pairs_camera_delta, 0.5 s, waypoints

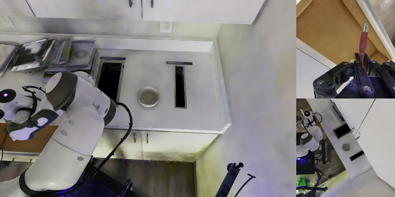R -664 173 1029, -32 54 78, -67 45 -59, 12. Camera 1008, 0 -50 -86

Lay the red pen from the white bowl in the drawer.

position x=-46 y=+47 z=+91 rotation rx=+8.0 ry=+7.6 rz=-3.9 grip=-12
